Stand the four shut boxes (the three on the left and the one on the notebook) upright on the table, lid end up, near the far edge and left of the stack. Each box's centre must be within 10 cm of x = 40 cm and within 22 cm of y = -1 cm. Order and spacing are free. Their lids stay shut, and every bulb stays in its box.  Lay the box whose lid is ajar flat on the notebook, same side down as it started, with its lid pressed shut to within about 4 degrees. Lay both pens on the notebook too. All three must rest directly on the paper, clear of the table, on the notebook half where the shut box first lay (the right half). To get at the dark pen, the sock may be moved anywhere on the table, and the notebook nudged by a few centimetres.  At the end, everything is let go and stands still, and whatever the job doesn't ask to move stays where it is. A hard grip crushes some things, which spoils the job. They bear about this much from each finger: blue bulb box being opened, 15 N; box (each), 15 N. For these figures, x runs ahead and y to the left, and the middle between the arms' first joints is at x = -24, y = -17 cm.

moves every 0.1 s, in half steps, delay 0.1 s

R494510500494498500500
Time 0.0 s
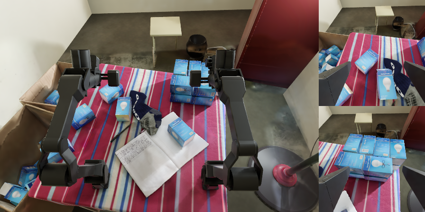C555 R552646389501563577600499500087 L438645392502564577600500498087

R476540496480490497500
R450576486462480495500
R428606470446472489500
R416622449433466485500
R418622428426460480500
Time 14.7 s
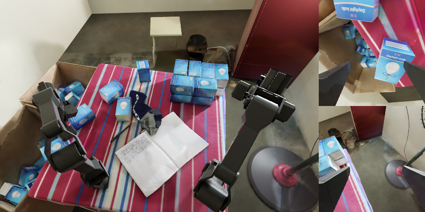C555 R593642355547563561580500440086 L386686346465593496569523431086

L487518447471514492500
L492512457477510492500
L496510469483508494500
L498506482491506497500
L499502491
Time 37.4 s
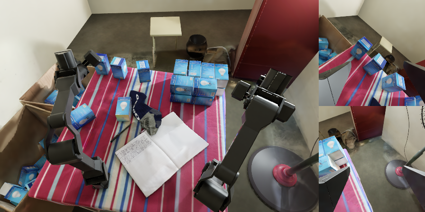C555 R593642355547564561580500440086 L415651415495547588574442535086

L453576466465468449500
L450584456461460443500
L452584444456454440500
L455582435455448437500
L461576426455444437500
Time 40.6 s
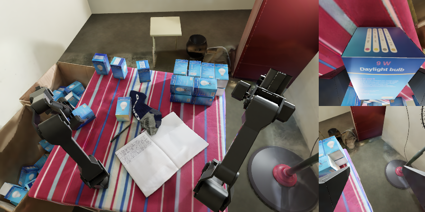C555 R593642355547564561580500440086 L395705375527593523432502573071

hold
hold
hold
hold
L500472500
L500446500
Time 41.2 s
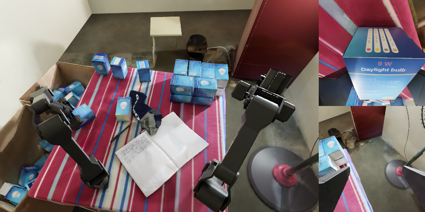C555 R593642355547564561580500440086 L395704375527593523432501573064

L513428498506510506500
L525428496511520510500
L534440495514526514500
L536452496514528514500
L534464493512526513500
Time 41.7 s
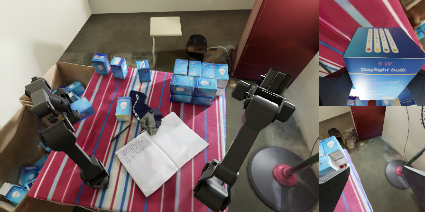C555 R593642355547564561580500440086 L401688375524593527445490583064

L532468494512524513500
L518482496506512508500
L506494500
hold
hold
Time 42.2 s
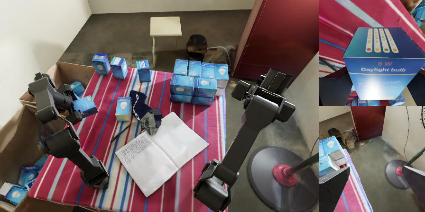C555 R593642355547563561580500440086 L405684374521593529454483587064

hold
L497500503502502501500
L495502513505508504500
L490506528511516510500
L485510541517526519500
L482514555522534523500
L481516565524538528500
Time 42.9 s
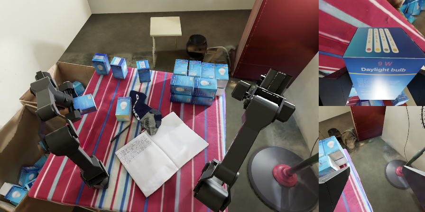C555 R593642355547563561580500440086 L402685381518592535468472590064

L479516575528542534500
L481516582531548539500
L483516588531550543500
L488512593532552548500
L492510595532552552500
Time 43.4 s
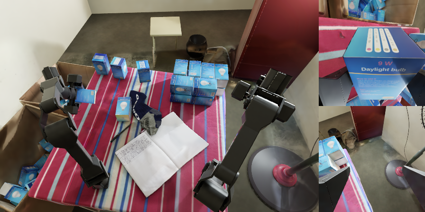C555 R593642355547564561580500440086 L397690403506584555522446581065

L495506596534552555500
L499502593534550555500
L505500587533548556500
L510496584533544556500
L517492578532542558500
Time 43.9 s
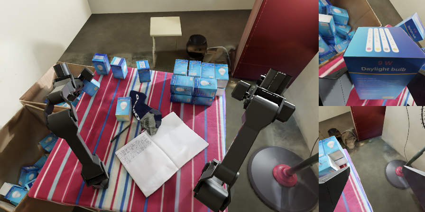C555 R593642355547564561580500440086 L398690424499568574572449547065

L517492570531538556500
L521492561528532553500
L522490552525526547500
L522490544523524542500
L519490535521520537500
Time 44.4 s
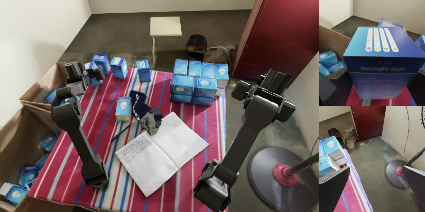C555 R593642355547564561580500440086 L404689441498545589598484510065

L518492528516514531500
L513494517513510524500
L507498509508506513500
hold
hold
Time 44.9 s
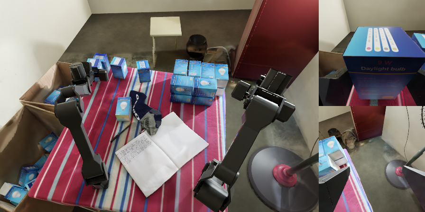C555 R593642355547564561580500440086 L406688445499536593600501501065

hold
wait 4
L499510502
L500522500
L500532500
L500520500
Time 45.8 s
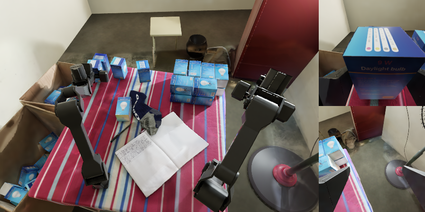C555 R593642355547564561580500440086 L406690445499536593600501501065

L501520503
L501524503
L502532501
L500520500
L500508500500500500516
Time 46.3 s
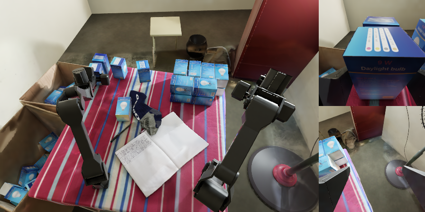C555 R593642355547564561580500440086 L406696445499536593600501501065

L502500501500500500516
L500502500500500500508
hold
hold
hold
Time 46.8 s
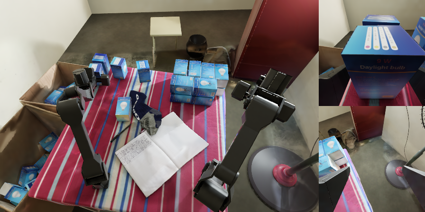C555 R593642355547564561580500440086 L406697445499536593600501501079

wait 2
L501478475500500500507
L500458447500500500507
L493440425492496499500
L488432415485492499500
L482432413477486500500
L477436417470482500500
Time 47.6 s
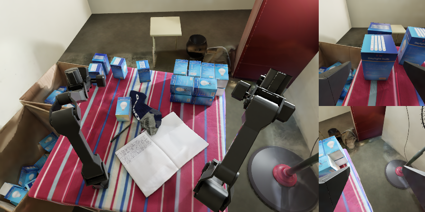C555 R593642355547564561580500440086 L404682428495544590600500506086

L475438421464480500500
L475438421464482500500
L473436420464482500500
L471436420464482500500
L478442431468486501500
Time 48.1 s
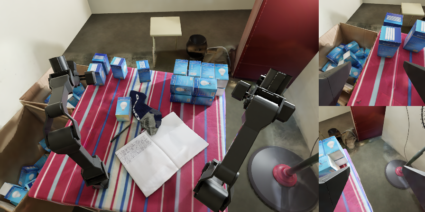C555 R593642355547564561580500440086 L398668410483567572598503520086

L482452438472488501500
L491474465485494501500
L496490488
hold
hold
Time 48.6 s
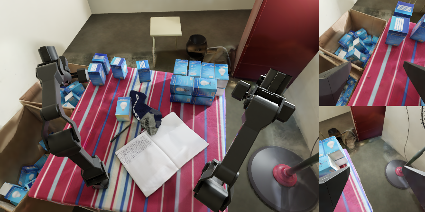C555 R593642355547564561580500440086 L395661401478577559596508526086

hold
L518510498497506501500
L563542491487522500500
L618580472475544499500
L658610444463562502500
L677628410458572504500
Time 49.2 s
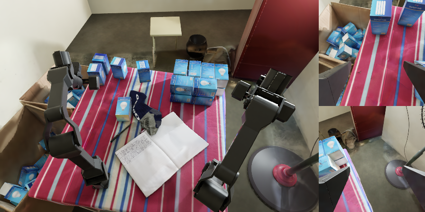C555 R593642355547564561580500440086 L416674395492586551599510498086

L670632381457578506500
L646622361459578507500
L610602359464570506500
L571578379470554506500
L538546422482534504500
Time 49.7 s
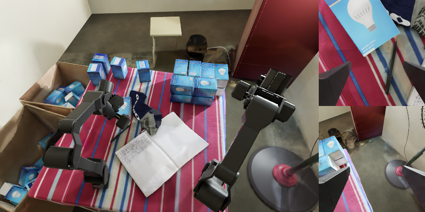C555 R593642355547564561580500440086 L448700366509597521581505442086

L514518467493514502500
L502502494
hold
hold
hold
L500502500501500498460
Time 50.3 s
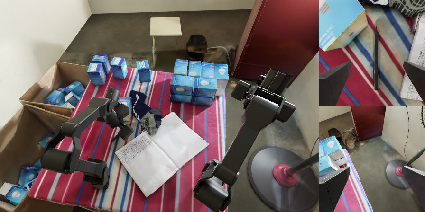C555 R593642355547564561580500440086 L451704359510598515574502433086

L500506500500500500460
L501510498500500500460
L498510499500500500475
L498510499
L500510500
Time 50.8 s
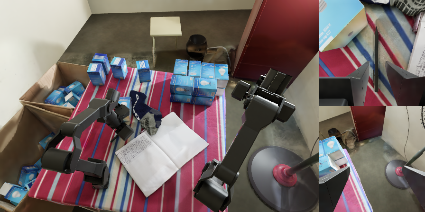C555 R593642355547564561580500440086 L451705359510598515575502434024

L500510500
L501510498
L499510497
L500508500
L500508500
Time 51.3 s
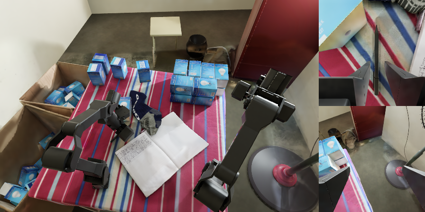C555 R593642355547564561580500440086 L451708359510598515575502433023

L500508500
L499508497
L499510497
L501510498
L500510500
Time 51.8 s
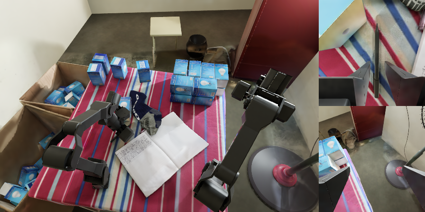C555 R593642355547564561580500440086 L451710359510598515575502434023

L500510500
L498510499
L498510499
L500506500
L500506500
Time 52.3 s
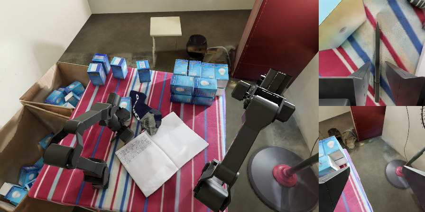C555 R593642355547564561580500440086 L451712359510598515575502434023

L499510497
L500510500
L500500500
L500500500
L500500500
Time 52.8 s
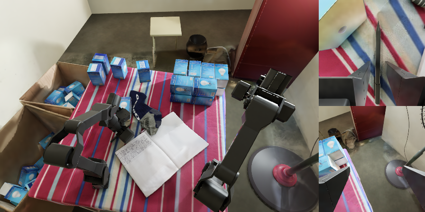C555 R593642355547564561580500440086 L451713359510598515575502434023

L500498500
L500496500
hold
hold
hold
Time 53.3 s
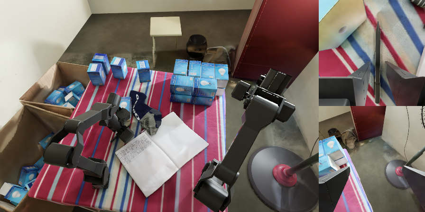C555 R593642355547564561580500440086 L451712359510598515575502434023

hold
L500500500502500501482
L500500500502500501482
L498502499500500500495
hold
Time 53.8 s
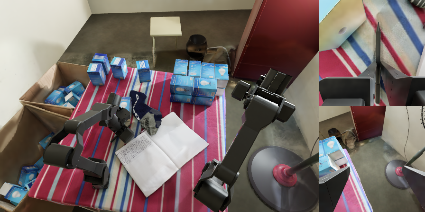C555 R593642355547564561580500440086 L451712359510598515575503433005

hold
hold
L504478499500498500500
L507454498500496500500
L529436502500484500500
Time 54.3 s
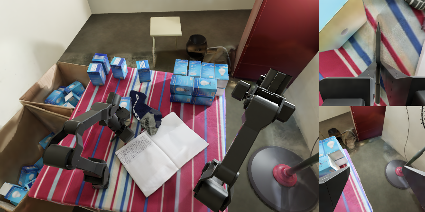C555 R593642355547564561580500440086 L451710359510598516575503434005

L546432497498474499500
L547442500501474498500
L536456500501480498500
L521478501500490500500
L508492501
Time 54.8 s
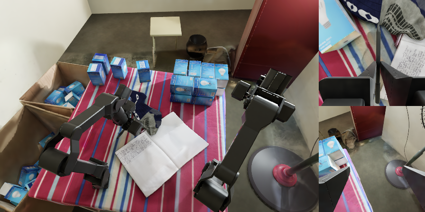C555 R593642355547564561580500440086 L461696359508598517586502449005

hold
hold
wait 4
L511500504500502500500
L543502516500510500500
L589506525500518500500
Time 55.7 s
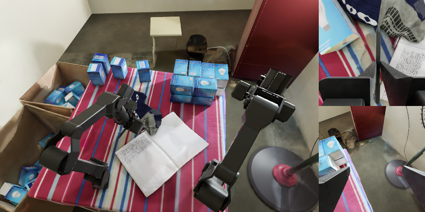C555 R593642355547564561580500440086 L462696360508598516585502447005

L630514528501524498500
L658524516501528498500
L669534497500528500500
L661538479500526500500
L630536468500522500500
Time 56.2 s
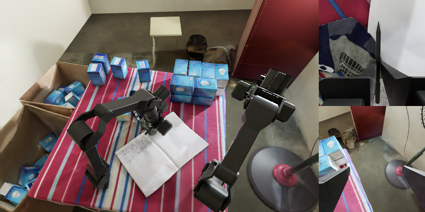C555 R593642355547564561580500440086 L502703361512598514569502428005

L581524476501514498500
L533510491
L505502498
hold
hold
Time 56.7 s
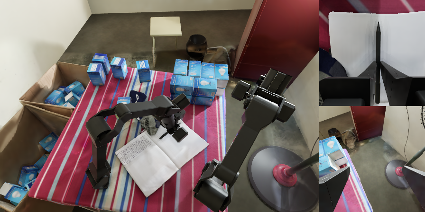C555 R593642355547564561580500440086 L512707358513598513564502424005

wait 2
L497512501
L497522501
L495524502
L497512501499500502518
L500502500499500502518
L502500501500500500510
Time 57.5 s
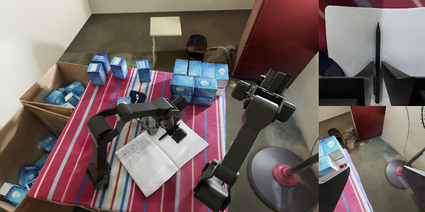C555 R593642355547564561580500440086 L511710359513598513565502424019

hold
hold
hold
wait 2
L495472502503496499500
L490442505506494496500
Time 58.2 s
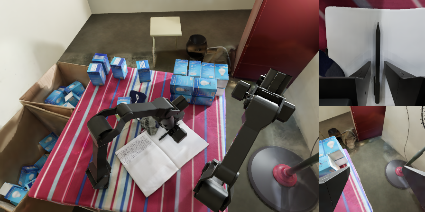C555 R593642355547564561580500440086 L511709359513598513565502424021

L477428517512484490540
L463434525518476485540
L461450524517474487540
L465456521515476486529
L481474510509486493515
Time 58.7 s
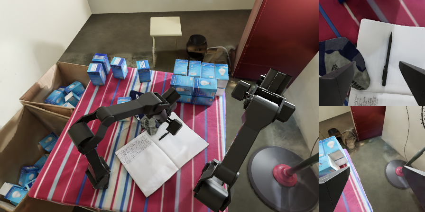C555 R593642355547564561580500440086 L504694363518594527576504436077

L492490504503496497500
L501500498
hold
hold
hold
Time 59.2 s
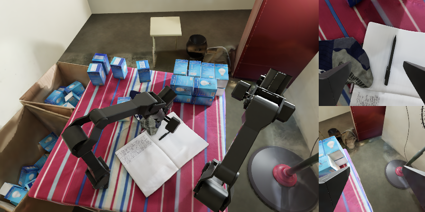C555 R593642355547564561580500440086 L502692364519593531579504439085

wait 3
L492498512500496500500
L468498537503484497500
L433494567506468496500
L395492590508456494500
L369490598511448493500
L352490592513444494500
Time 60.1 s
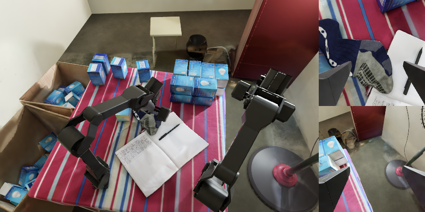C555 R593642355547564561580500440086 L487691378515591539591503459085

L348490575514446497500
L359488556514452497500
L385492535510462497500
L427494519505476498500
L470498506502490501500
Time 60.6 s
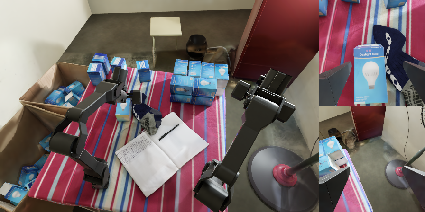C555 R593642355547564561580500440086 L453689394499586550600502499085

L495500502
hold
hold
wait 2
L499510502
L499524502
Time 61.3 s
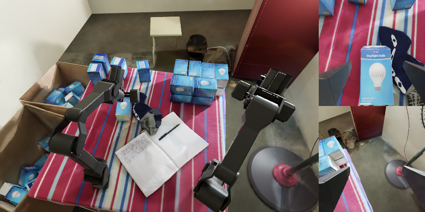C555 R593642355547564561580500440086 L451689394498586551600502501085

L501532498
L499532497
L498532499
L500522500
L500520500500500500491
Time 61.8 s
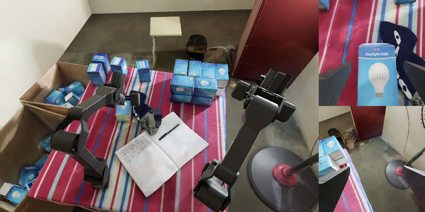C555 R593642355547564561580500440086 L451696394498586551600502502085

L501526498500500500491
L501530498
L500532500
L498530499
L501520498
